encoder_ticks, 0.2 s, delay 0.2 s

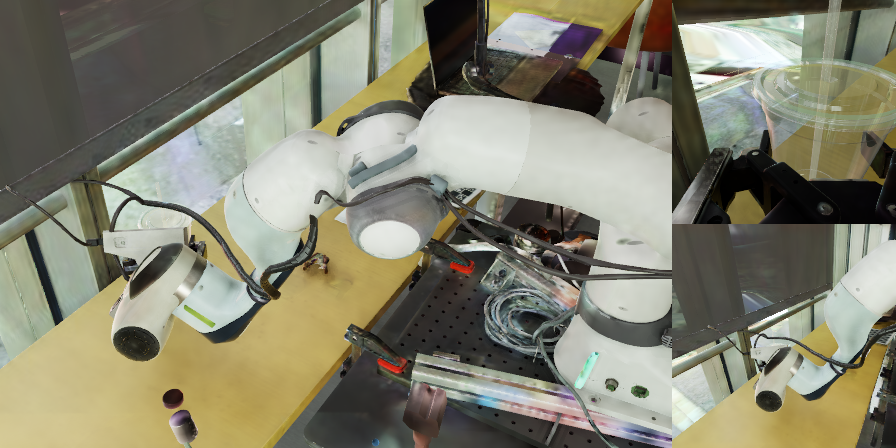R joints 33 79 -13 -61 -78 114 -44, 773 113 61, 60 -77 -22, -78 -62 2, 81. Camera -76 817 936, 44 -65 -62, -83 -56 0
2422,2948,1900,1350,1159,3342,1551,81

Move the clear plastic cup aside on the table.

2426,2945,1897,1346,1165,3344,1551,81
